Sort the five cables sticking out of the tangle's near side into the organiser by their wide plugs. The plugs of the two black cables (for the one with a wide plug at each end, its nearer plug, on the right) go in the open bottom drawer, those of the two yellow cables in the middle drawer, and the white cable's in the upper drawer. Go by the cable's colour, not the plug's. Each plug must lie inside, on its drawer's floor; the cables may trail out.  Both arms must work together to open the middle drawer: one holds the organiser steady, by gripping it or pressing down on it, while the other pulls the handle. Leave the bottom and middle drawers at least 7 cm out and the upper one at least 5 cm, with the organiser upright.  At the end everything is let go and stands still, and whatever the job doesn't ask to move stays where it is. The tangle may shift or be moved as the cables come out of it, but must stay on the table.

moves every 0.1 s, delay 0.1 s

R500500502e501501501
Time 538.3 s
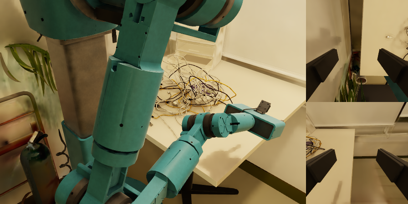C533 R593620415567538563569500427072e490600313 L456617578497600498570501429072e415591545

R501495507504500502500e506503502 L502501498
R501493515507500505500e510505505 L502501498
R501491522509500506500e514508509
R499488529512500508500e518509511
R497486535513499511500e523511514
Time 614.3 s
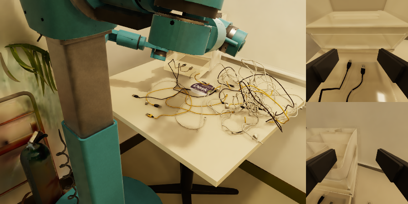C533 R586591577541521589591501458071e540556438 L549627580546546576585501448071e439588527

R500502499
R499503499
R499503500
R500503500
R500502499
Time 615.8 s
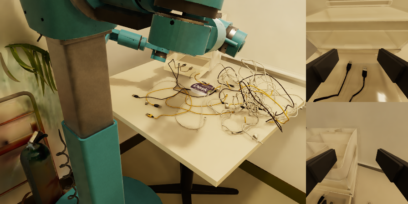C533 R586591577541521589591501458071e540556438 L550631584546547576585501448071e441586528

R500502499 L503503506e501499499
R500503499 L504504507e503498498
R499503500 L505505508
R499503499 L505505508
R500502499 L503502504
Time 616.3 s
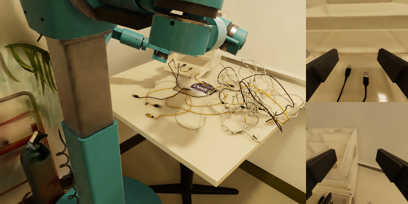C533 R586591577541521589591501458071e541555438 L553633588546547576585501448071e443583528

R500503499
R499503500 L500500501500501500460
R500503500 L499500501500501500460
R500502499 L499500500500500500460
R500502499 L500500500500500500460
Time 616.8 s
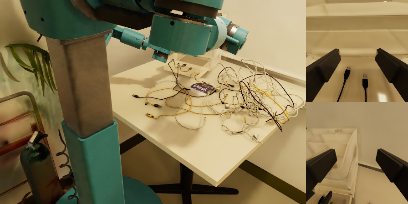C533 R586591577541521589591501458071e541555438 L553633588546547575585501447064e444583528

R500503499 L500500500500500499460
R500503499 L497500495
R500503499 L494500490
R500503500 L492501488
R500502500 L492500488
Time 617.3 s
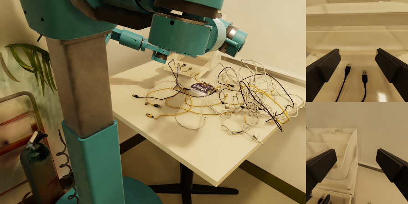C533 R586591577541521589591501458071e541556438 L551633586546546576585501447064e442585527

R500502499 L493500488
R500503499 L493501488
R500503499 L493501488
R499503499 L494501491
R499503499 L494500491
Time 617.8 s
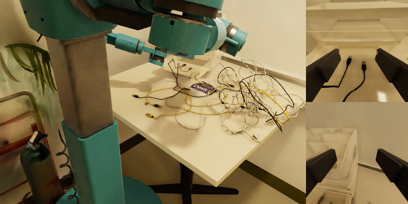C533 R586591577541521589591501458071e541555438 L548633580546546576585501447064e437590525

R500502500 L493500489
R500502500 L493501488
R500502499 L493501488
R500503499 L493500488
R500503499 L493500488e492510488
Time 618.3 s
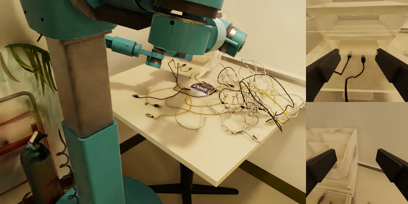C533 R586591577541521589591501458071e541556438 L544633574546546576585501447064e434593523

R500502500 L493500488e492510487
R499503500 L494501490
R500502499 L494501491
R500503499 L493500489
R499503499 L493500488
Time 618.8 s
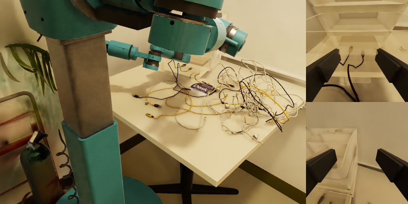C533 R586591577541521589591501458071e541555438 L540633568546546576585501447064e430597519

R500502499 L493500488
R500503500 L493501488
R500503500 L493501488
R500502499 L492500488
R500502499 L494500491e493507488
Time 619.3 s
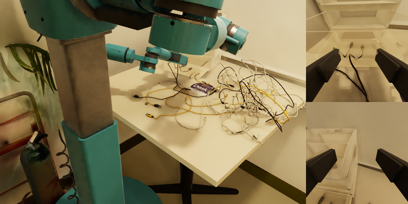C533 R586591577541521589591501458071e541555438 L536633562546546576585501448064e427600515

R500503499 L498500496500500500514e497504490
R499503499 L499501498499500500508
R500502500 L500500499500500500506
R500503500
R500502499
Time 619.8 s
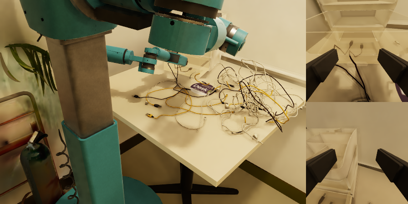C533 R586591577541521589591501458071e541555438 L536633560546546576585501447073e426602512

R500503499
R500503499 L498495498500500500492
R500502500 L497489496500500500492
R499503499 L497488494
R500502499 L497489494
